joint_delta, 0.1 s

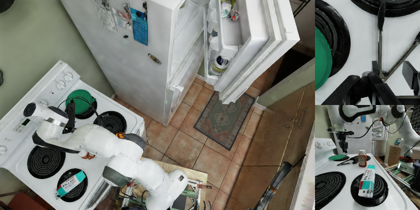R joints 57 31 22 -78 -16 104 -31, 220 658 122, 5 -8 -100, -93 -37 -2, 40. Camera 101 75 1159, 34 8 -94, 23 -97 0

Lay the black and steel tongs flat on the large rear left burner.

R507509493510501490492501
